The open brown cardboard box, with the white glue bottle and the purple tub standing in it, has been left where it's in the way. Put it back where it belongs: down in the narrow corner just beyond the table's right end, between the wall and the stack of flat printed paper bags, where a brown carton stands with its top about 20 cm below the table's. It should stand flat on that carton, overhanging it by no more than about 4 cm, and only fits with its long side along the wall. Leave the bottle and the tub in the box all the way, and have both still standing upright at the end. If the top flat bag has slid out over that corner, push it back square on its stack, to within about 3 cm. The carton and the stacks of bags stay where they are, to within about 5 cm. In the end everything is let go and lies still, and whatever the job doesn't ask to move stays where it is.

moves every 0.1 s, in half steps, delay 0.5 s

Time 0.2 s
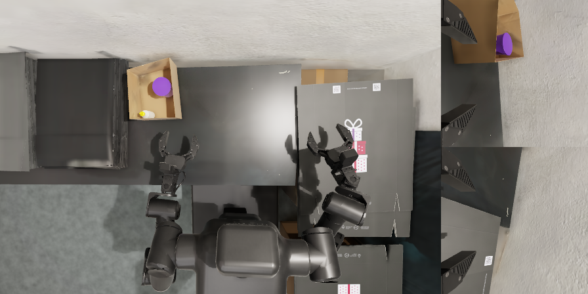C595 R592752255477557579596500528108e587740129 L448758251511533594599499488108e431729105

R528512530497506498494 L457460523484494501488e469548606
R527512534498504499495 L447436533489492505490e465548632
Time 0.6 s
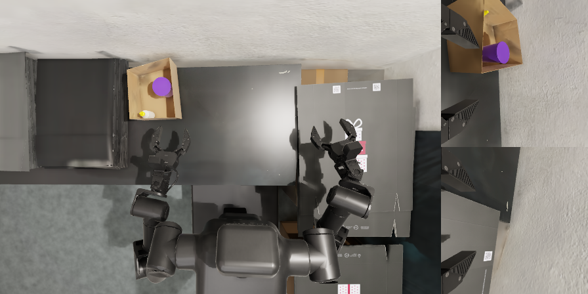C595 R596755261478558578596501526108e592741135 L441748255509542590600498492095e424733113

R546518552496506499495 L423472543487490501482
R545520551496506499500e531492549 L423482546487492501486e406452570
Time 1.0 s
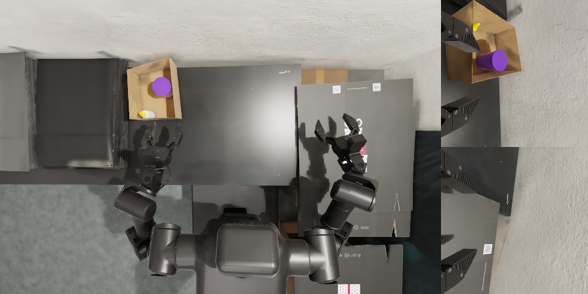C595 R602757266481560578597501523102e595741140 L435742258506553584600498495084e419742134

R545520551496506499494 L434508534480494501482
R545518551496506499500 L434506534480494501486e418408518
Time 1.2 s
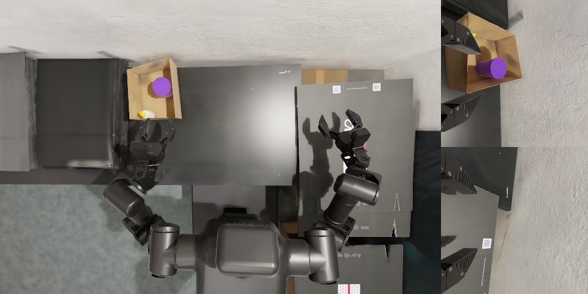C595 R607759271483562577598501521100e598741146 L428739261503558581600498498076e416743148

R545520551494506498495 L434510534483492500485e424404510
R545520551495506497500 L433520528482492502490
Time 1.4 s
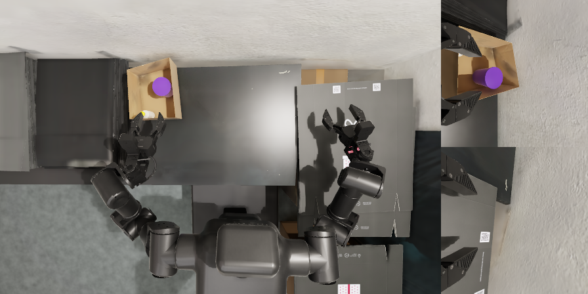C595 R611762276485563576598501519098e601740151 L421737265500562579600499501067e406738155

R545518551497506498495 L440532526483494500493
R543520550496506499500 L442530530487496501500
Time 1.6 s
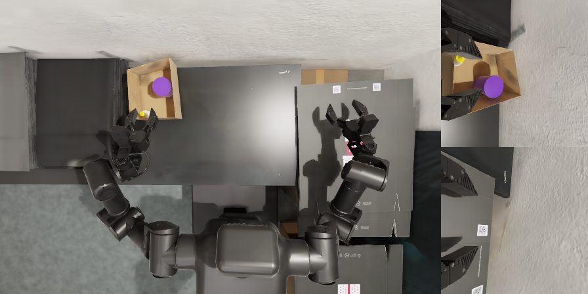C595 R616764281487564576599501517095e603739155 L414738269498567574600499503058e397730158

R527510531 L466520517492498501500e477452505
R524506529498504499500 L489504505e480460493
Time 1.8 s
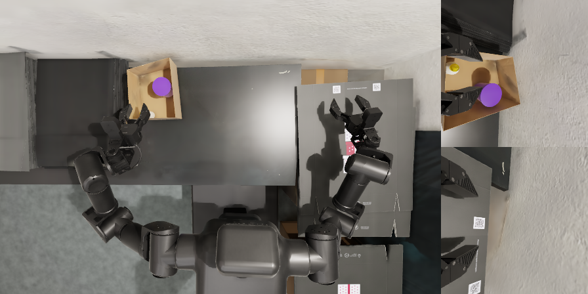C595 R621766286488566574599501514092e605738161 L407737273497572570600499506049e389721160

R527512531 L498506496
R528512532497504500500 L502506497
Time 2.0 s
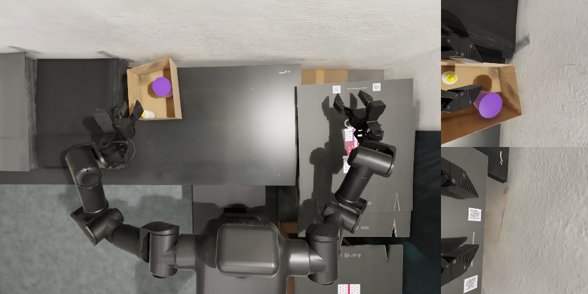C595 R625768291491567574599500512089e606736166 L401740275495576565600500508044e384714162

R516506519
R511502515498502499494
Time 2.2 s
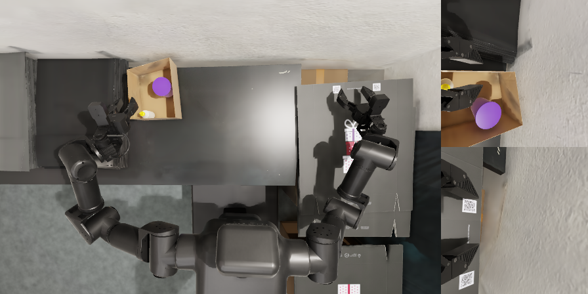C595 R629770295492568573599501510087e607735171 L396742278494578562600500509043e382710164

R513506516498502499494 Le495486494
R514506518498502499495 Le493486493
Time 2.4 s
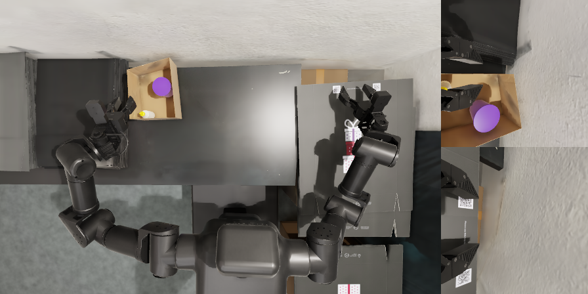C595 R631771298493569573600500509086e608734173 L395742278494579561600501510042e381706164

R512504514
R512502511
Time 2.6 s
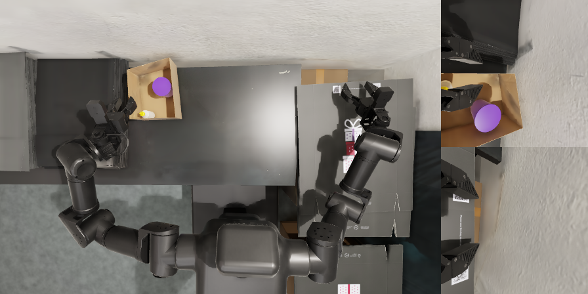C595 R634773300494569572600501508086e608733176 L395743278494579561600501509042e381706164

R510504510
R509504511
